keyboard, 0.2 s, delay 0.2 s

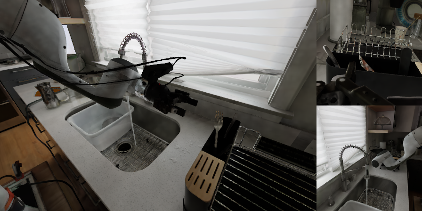R 102 232 354, 78 10 -61, -61 -11 -79, 84. Camera 479, -1 52 85, 100 2 0

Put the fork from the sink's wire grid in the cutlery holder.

esc
